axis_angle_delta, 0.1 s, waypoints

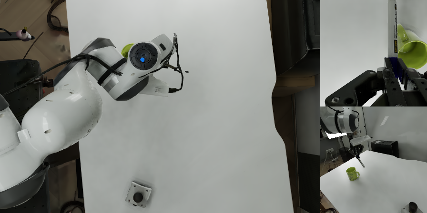R 543 254 209, 1 13 -99, -98 22 2, 15. Camera 572 21 1421, -1 7 -100, 100 -10 -1

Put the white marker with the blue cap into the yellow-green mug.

position: -2.1 4.4 0.9; rotation: 0.91 -0.22 0.35 2.4; gripper: 0.0
